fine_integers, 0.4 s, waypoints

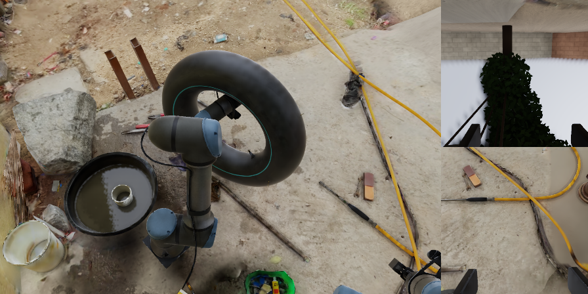R 379 -385 557, 50 -1 -87, 0 -100 1, 88. L 669 464 509, 100 -6 6, 6 100 0, 88. Camera -149 -153 1523, 39 40 -83, 72 -70 0
37913,-38452,55685,30268,87,8019,8757,66892,46368,50935,400,15120,-477,8759

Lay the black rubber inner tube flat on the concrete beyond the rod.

37913,-38452,55688,30268,87,8020,8760,69510,45259,50513,694,15251,-826,8760
